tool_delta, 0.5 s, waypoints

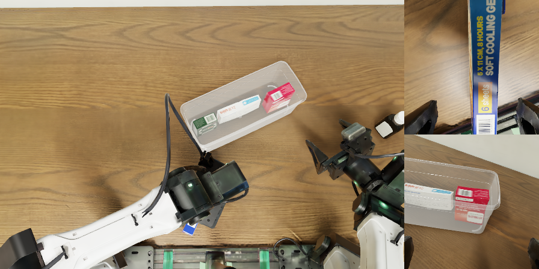R 288 740 254, -47 30 83, 85 -10 52, 88. L -9 774 103, 4 99 13, 90 2 -44, 61. Camera 900, 0 95 32, 100 0 0

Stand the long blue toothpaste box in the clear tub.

R500500500500500500500 L499502528500498502501
